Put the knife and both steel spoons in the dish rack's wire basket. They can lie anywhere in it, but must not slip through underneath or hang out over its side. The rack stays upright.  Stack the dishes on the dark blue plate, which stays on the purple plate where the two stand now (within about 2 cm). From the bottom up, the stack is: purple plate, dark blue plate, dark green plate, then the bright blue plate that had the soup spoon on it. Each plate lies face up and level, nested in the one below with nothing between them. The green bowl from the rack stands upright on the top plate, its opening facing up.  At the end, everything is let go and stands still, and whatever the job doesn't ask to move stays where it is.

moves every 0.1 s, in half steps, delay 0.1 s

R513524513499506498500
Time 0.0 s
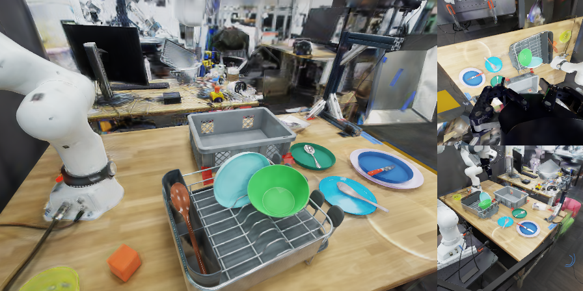C534 R600508343473596509404474493088e659448224

R527548526496514498500
R526546527498514497500
R532558534498518497494
R536562539498520497494
R541564541497522495495
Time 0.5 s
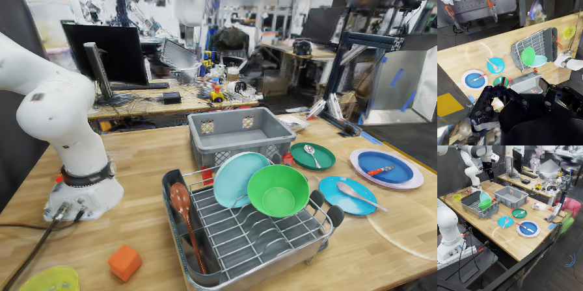C534 R604517347475596509403474502082e658447227

R546570545497522495500
R547574546497524495500
R543570544497522495500
R544572546496524493493
R544574546496524493493
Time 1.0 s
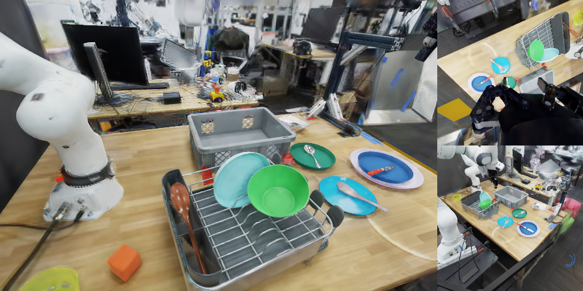C534 R611529354477597509404476514081e657447233

R543570544496524493495
R544572546497524495500
R545574547497524495500
R543570544497522495500
R544572546496522493493
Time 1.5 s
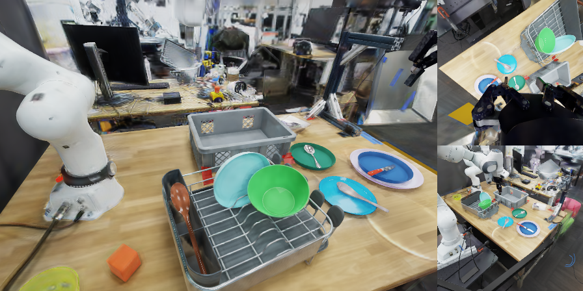C534 R619543361481598509406479527075e655446242

R545574547496524493493
R544570546496522493495
R544572546496522493500
R545572550496524493500
R542568549497522495500
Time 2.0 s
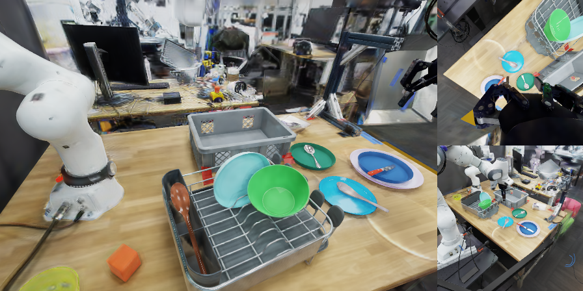C534 R628559368485599508411483542069e654447254

R542568554497524495493
R543570556496524493493
R542568554496522493494
R542570557496522493500
R543572558496522493500
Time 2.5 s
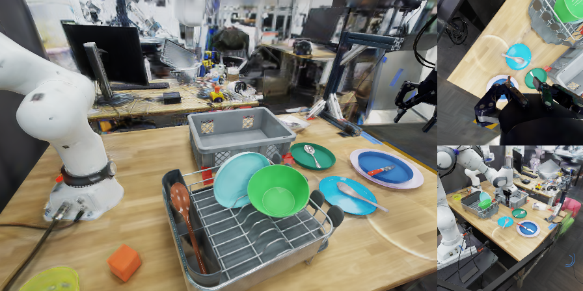C534 R634571374488599508416486553062e653450265

R542568557497522495500
R543572558497522495493
R545574559497524495493
R542570557496522493495
R543572558496522493500
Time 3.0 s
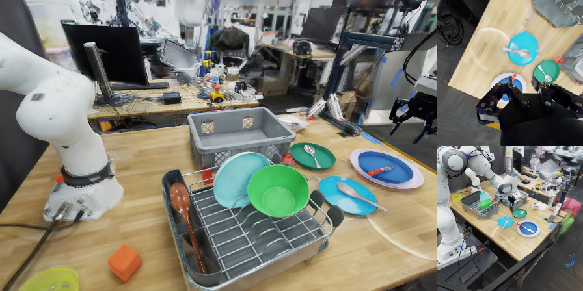C534 R642584382491599506424490564054e653455278

R544574560496524493500
R543570558497522495500
R544574560497522495493
R545576559496524493493
R543572558496522493494
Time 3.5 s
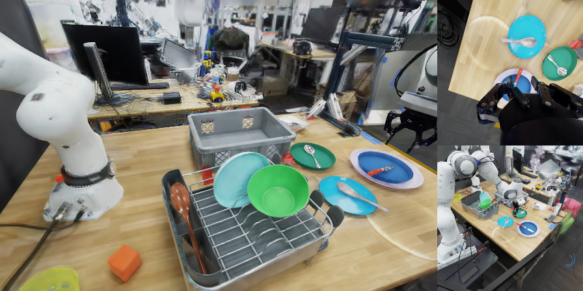C534 R650597389494600504433494574047e653463291

R544574560496522493500
R542574561497522495500
R540570558499522494500
R531552547500516496500
R526544543500514496493
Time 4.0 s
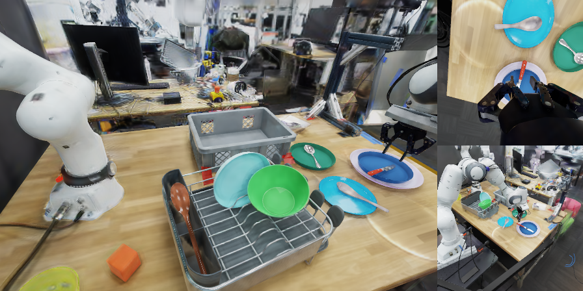C534 R657610396498600501442498582047e653472302

R521536539498512497493
R520530537499512498495
R520528532499512498500
R517524527499510498500
R514520522499510498500
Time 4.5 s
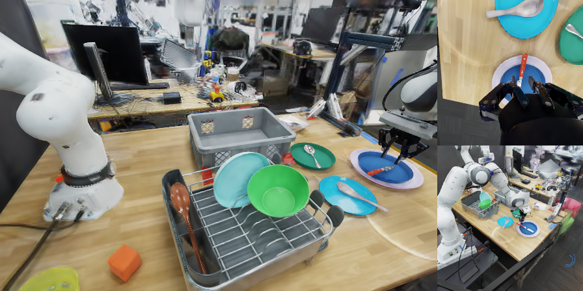C534 R660617400499600501447499585040e653478307

R511518522499508498500
R510516520497508499500
R510516520497508499500
R509514518497508499500
R507508515497506499500
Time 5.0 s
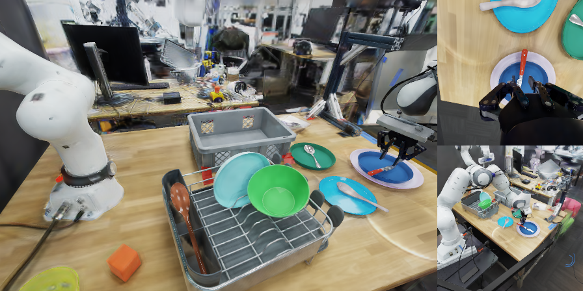C534 R662620402500600501449499586040e654481309

R505504511
R502500508
R501498506
R500498504
hold
